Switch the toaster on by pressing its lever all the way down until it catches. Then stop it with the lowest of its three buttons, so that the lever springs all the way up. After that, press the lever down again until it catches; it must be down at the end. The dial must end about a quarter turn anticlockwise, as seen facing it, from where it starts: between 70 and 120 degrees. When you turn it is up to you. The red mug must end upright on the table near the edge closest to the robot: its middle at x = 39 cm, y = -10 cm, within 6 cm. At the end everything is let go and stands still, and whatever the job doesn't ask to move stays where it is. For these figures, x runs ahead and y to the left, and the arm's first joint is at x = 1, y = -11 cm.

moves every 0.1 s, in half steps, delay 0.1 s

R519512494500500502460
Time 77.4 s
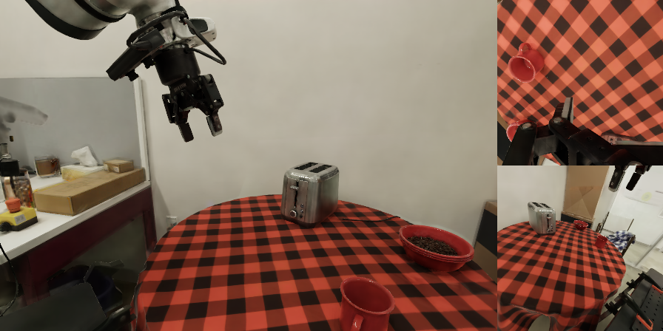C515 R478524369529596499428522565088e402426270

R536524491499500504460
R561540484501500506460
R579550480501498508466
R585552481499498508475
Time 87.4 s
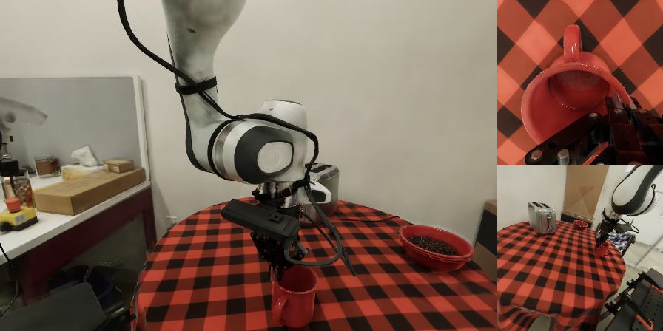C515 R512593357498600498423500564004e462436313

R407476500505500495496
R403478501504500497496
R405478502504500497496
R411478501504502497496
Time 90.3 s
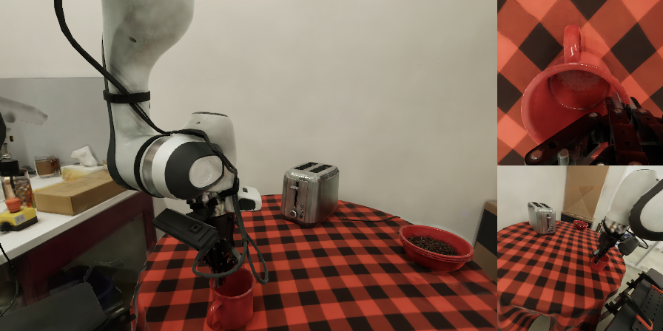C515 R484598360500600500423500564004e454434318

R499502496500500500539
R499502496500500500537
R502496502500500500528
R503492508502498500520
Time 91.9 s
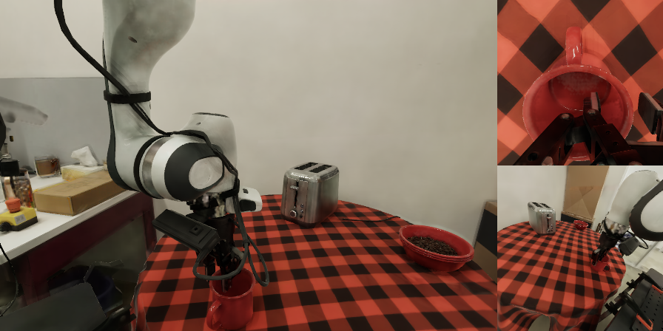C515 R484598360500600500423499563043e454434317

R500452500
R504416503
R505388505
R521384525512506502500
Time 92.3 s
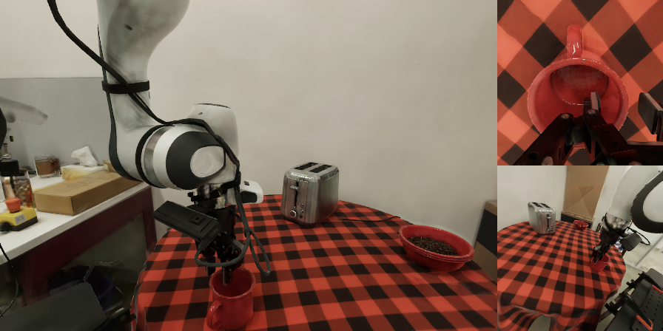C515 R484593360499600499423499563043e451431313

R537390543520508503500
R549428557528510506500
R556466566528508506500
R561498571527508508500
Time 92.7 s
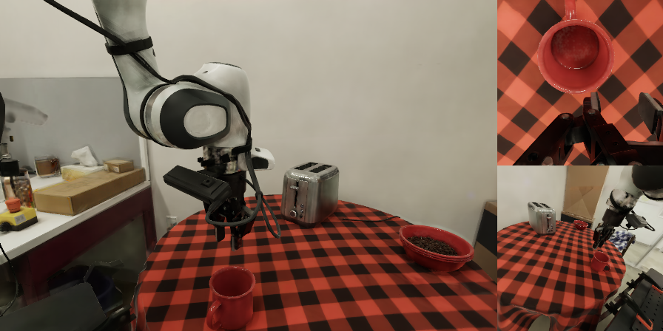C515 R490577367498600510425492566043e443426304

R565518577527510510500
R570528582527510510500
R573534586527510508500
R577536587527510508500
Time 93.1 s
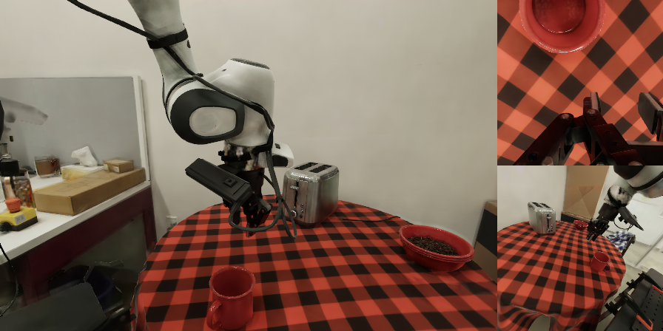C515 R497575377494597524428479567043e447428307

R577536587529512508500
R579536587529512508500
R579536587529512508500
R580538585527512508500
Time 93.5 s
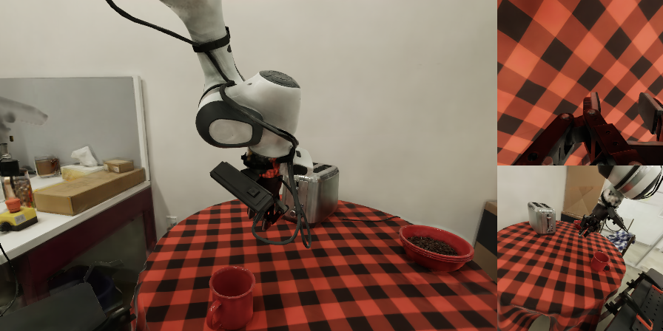C515 R506576387492593537432468566043e456432310

R578538585527512510500
R576538584529514510500
R575538586529514510500
R576538584529514510500
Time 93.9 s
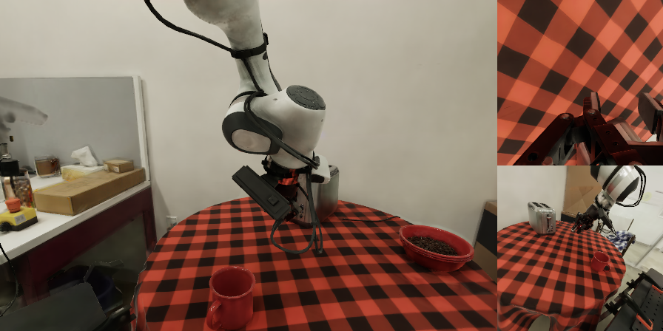C515 R517577401490585552437455563043e469440312

R576540584529512510500
R576540583529512510500
R574542580529514510500
R555540560521512509500
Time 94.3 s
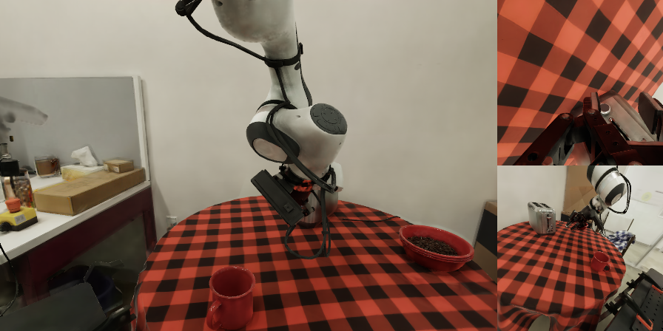C515 R527578412490576564441443557043e479448312

R550542553517510508500
R542540548515510508500
R540536546515510508500
R535536541513510506500
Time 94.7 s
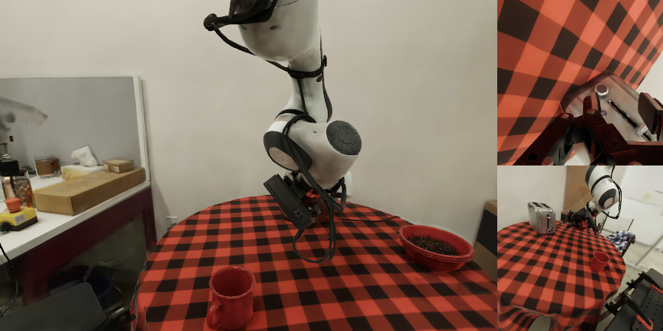C515 R534579420490568572445436553043e486456313

R532538532511508506500
R523538523507506505500
R520538519505506505500
R516538516503506504500
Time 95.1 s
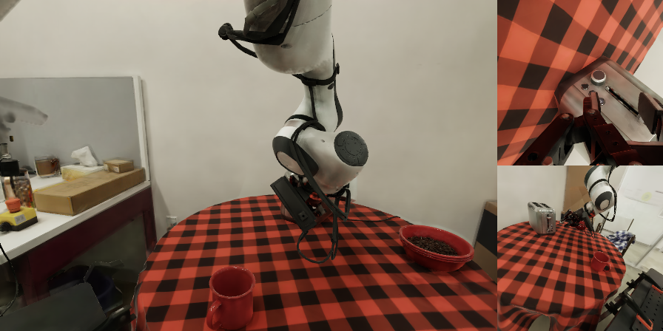C515 R538580425490563577447431550043e489461313

R512536516503506504500
R512536514503506504500
R512538514503506504500
R509538509503506504500
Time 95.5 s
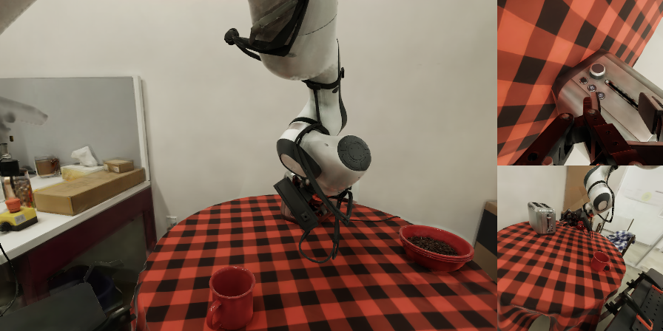C515 R540580428491561579448430548043e491464313

R505538505501504504500
R502538500499504504500
R498536498497504504500
R496536497497504504500
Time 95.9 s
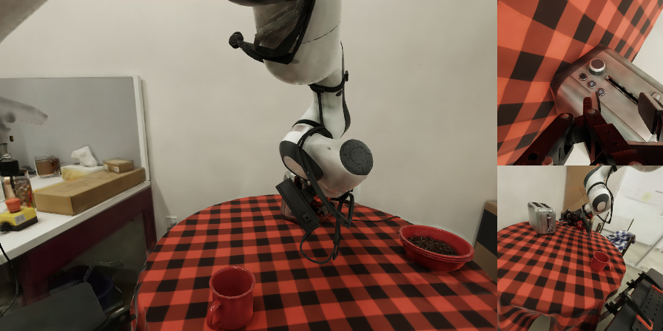C515 R542580429491559580449428547043e492466313

R496536497
R496534497
R500526498
R502514498
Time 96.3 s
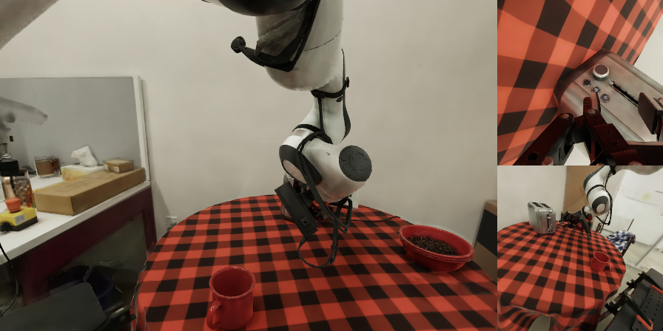C515 R541583429490559580450427548043e493467314

R504504499
R504498501
R502496500
hold
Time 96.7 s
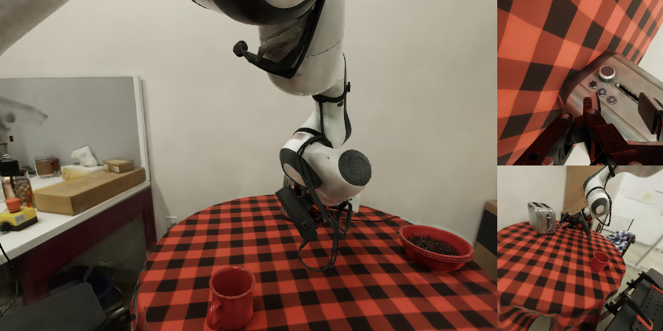C515 R542585429491560580451428548043e493469314

R496498499
R496498497
R498498498
R499498496
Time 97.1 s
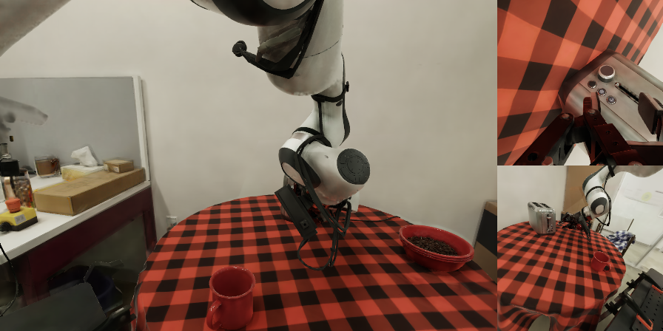C515 R541585429491560580451428549043e493469315

R499498496
R499498496
R492512511
R486526526
R480546546498502500500
R476562563
R485556554
R493558556
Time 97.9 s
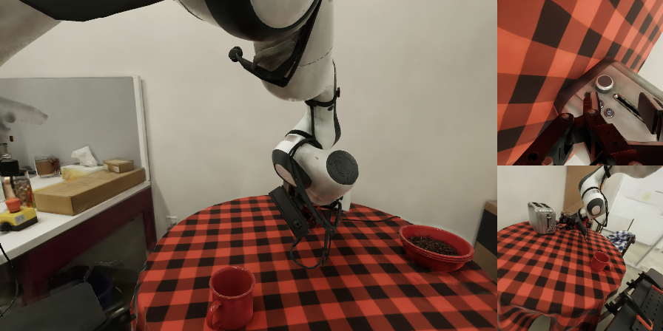C515 R537589434491561579451429550043e493471318

R502554549504504501500
R506550545
R510544544
R513538542
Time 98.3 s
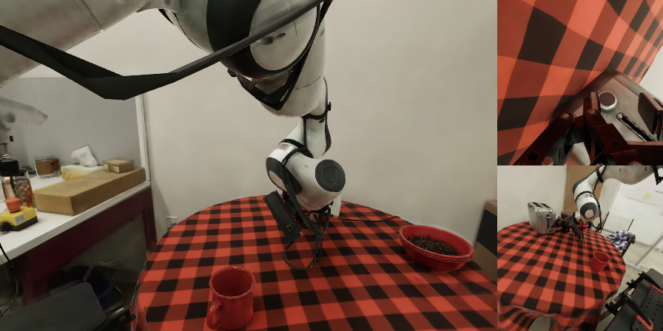C515 R535595440492561579452428550043e493478323

R515532538
R516528532
R515526524
R516524520
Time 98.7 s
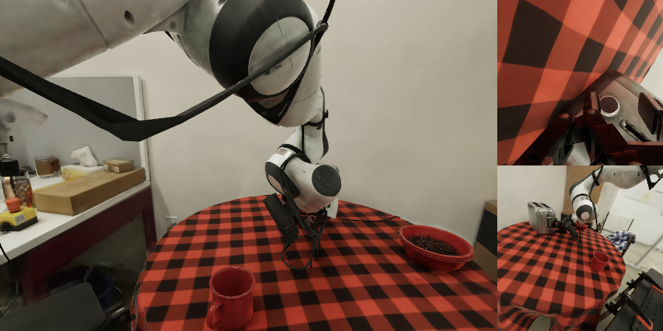C515 R535597445492560580452428550043e493483326

R516524520
R516524520
R513524522
R510522517
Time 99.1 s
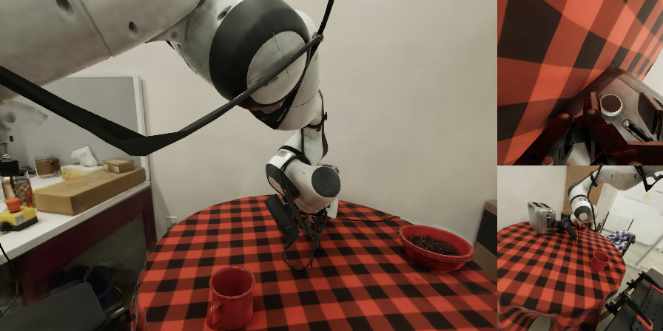C515 R537598447493560580451428550043e492485327

R509520511
R507520507
R508518503
R506518503
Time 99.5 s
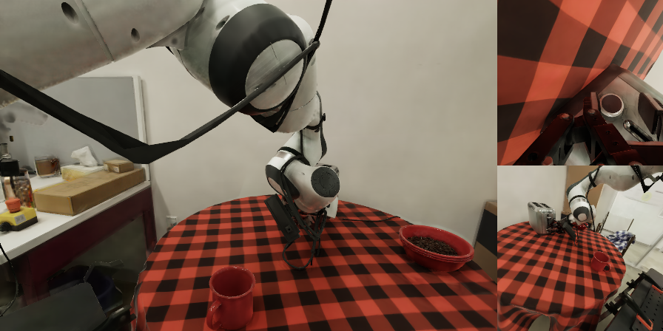C515 R537599449493560580451428550043e492486328

R506518503
R503516504
R501510504
R499504504
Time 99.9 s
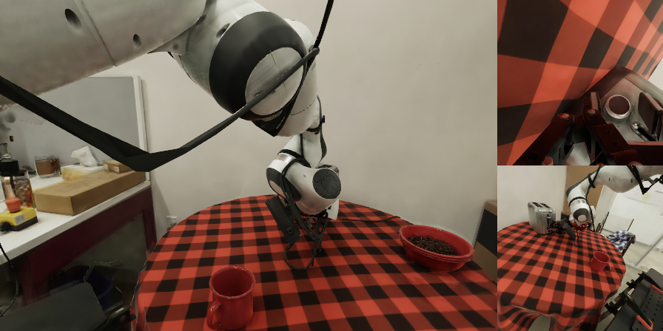C515 R538601449493560579452428550043e492488329

hold
hold
R500496500
hold
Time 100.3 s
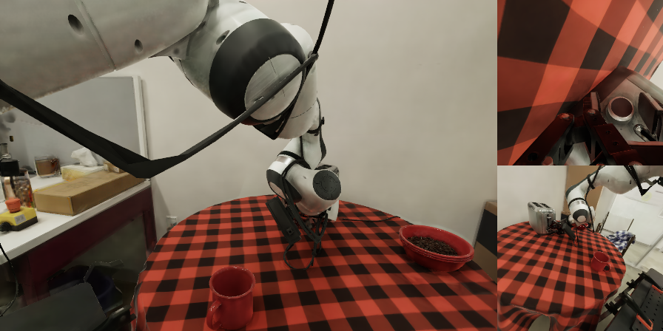C515 R538601449493560580452428550043e492489329

hold
hold
hold
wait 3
R498498498500500500460
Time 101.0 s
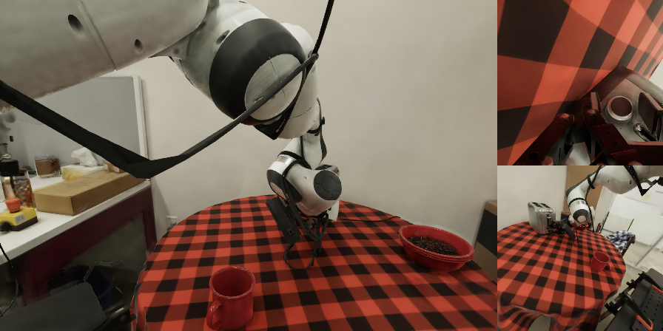C515 R538601449493560580452428550043e492489329

R498498500500502500460
R498498500500502500460
R498498498500502500469
R501500496497502496475
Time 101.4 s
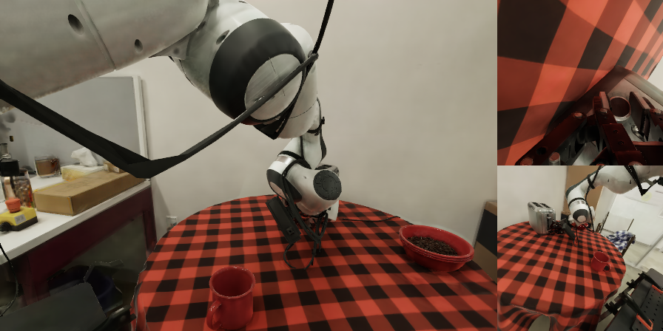C515 R538601450492560580452428549026e492489329

R501500496493502493475
R501502496486500486475
R501502494481500479490
R503502494475500473490
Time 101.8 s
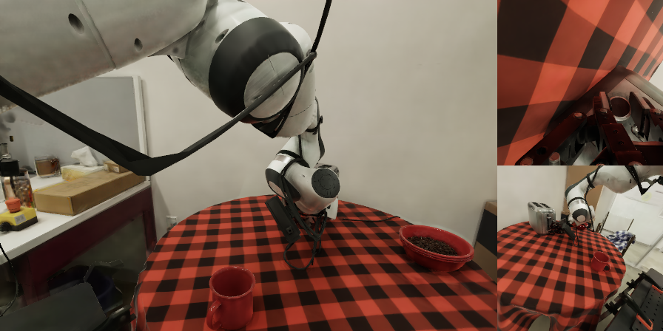C515 R538601450494562579450430551025e491488330

R503502494472498470490
R503502494468498468490
R503502494468498466490
R503502494468498466490
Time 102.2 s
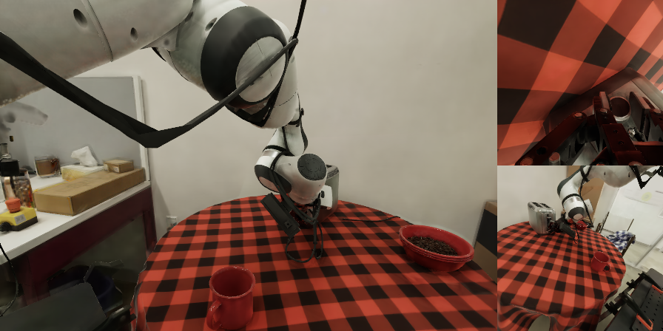C515 R538601449503571570440445558025e486485336

R503502492468500466490
R503502492468500468490
R503502492468500468490
R503502492470500468490
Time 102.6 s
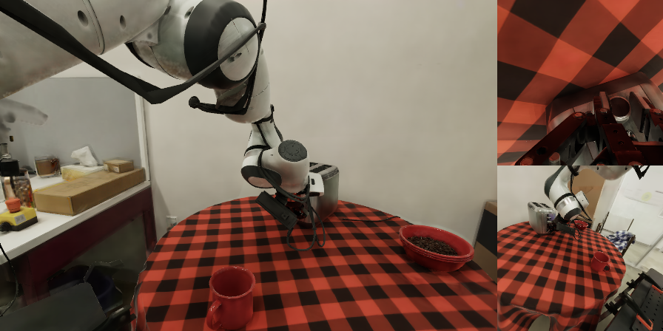C515 R538601449514580559431466564025e476482345

R503502492470500468490
R503502492470500468490
R503502492470500466490
R503502492470500466490
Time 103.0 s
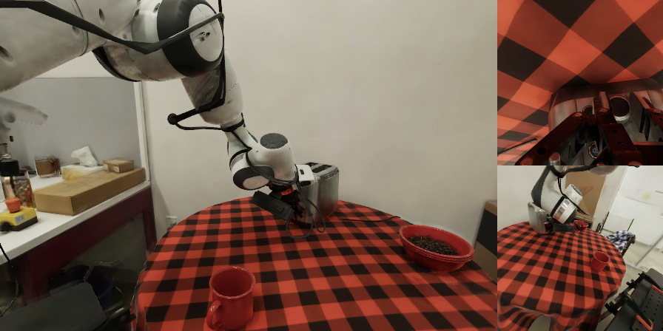C515 R539601449527584546426488566025e462482354

R503502492472500468490
R503502492472500468490
R503502492470500468490
R505502491470500466490
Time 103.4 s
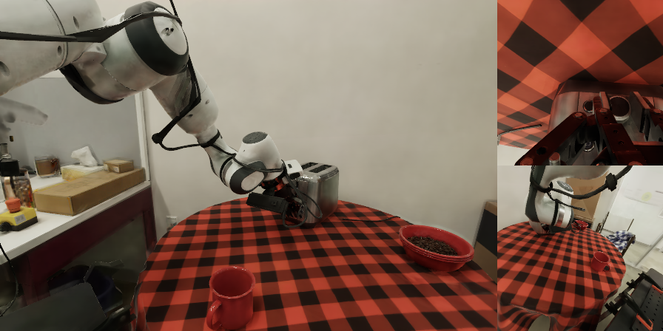C515 R539601449540585534425509565025e446487361

R505502491470498466490
R507502491470498466490
R509502491470498466490
R511502493468498466490
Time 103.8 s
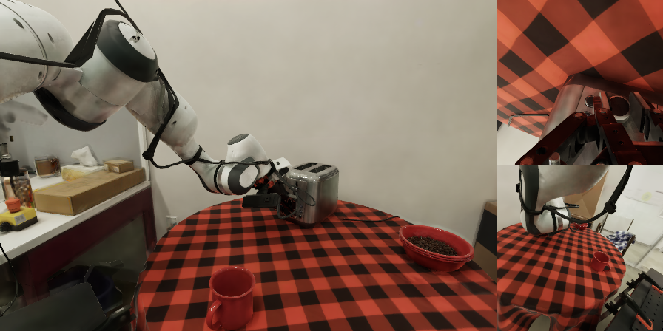C515 R538601448553581523427530562025e433495365

R513502496468498464490
R513502496468498464490
R513502496468498464490
R513502496470498464490
